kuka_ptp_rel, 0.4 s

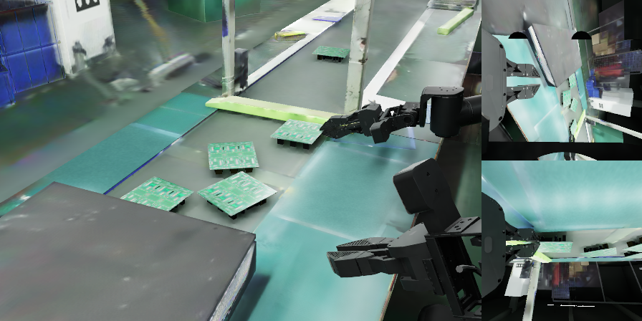R joints 9 -50 23 -122 46 40 19, 529 -298 29, 91 -1 -42, 42 -3 91, 6. L joints 36 25 81 -147 25 65 -74, 270 443 207, 75 -31 -58, -39 -92 -1, 18. Camera 155 971 664, 40 -77 -50, -89 -46 -1

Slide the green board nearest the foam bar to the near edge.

R: PTP_REL {A1 3.28, A2 -0.62, A3 -1.37, A4 -2.60, A5 0.13, A6 1.81, A7 -0.44}
R: GRIP(0.0)
L: GRIP(17.5)
